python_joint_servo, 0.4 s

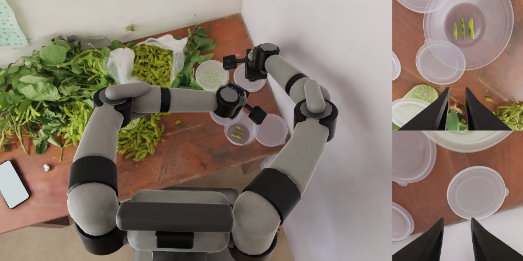R joints -69 30 -85 -62 11 20 -56, 514 -218 97, 1 0 -100, 100 1 1, 33. L joints -62 0 -83 -91 -15 52 -71, 371 -135 125, 1 3 -100, -85 52 1, 20. Camera -27 -28 1186, 29 0 -96, 3 -100 1
right.servo_j([-1.212, 0.528, -1.488, -1.090, 0.193, 0.349, -0.969])
right.gripper.move(0.033)
left.servo_j([-1.088, 0.005, -1.448, -1.583, -0.259, 0.911, -1.245])
left.gripper.move(0.020)

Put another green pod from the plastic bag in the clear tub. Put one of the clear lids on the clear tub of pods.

right.servo_j([-1.192, 0.551, -1.510, -1.121, 0.205, 0.370, -0.928])
right.gripper.move(0.034)
left.servo_j([-1.107, 0.073, -1.446, -1.595, -0.269, 0.826, -1.241])
left.gripper.move(0.021)
